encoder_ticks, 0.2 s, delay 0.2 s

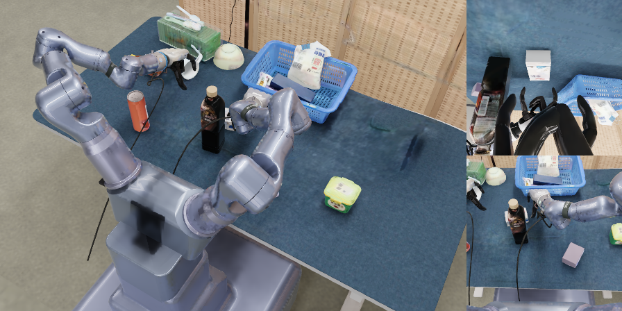R joints 90 -102 19 -67 13 46 -59, 500 56 64, -15 64 -75, 97 23 0, 90, tips -37 79 130, -49 152 135, -46 76 90, -56 72 72, -63 75 50. L joints -37 -75 -46 -110 -2 60 61, 474 249 153, 17 -68 -71, 97 25 0, 88, tips 30 78 130, 44 151 136, 39 78 83, 46 79 64, 56 80 46. Camera -506 -483 1207, 56 32 -77, 50 -87 0
3072,890,2269,1285,2200,2576,1382,90,-37,79,130,-49,152,135,-46,76,90,-56,72,72,-63,75,50,1630,1197,1529,795,2021,2736,2744,88,30,78,130,44,151,136,39,78,83,46,79,64,56,80,46

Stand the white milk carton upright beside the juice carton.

3072,882,2271,1299,2195,2562,1383,96,-37,79,129,-49,152,135,-46,76,90,-56,72,72,-63,75,50,1630,1197,1529,795,2021,2736,2744,96,30,78,129,44,151,136,39,78,82,46,79,64,56,80,46
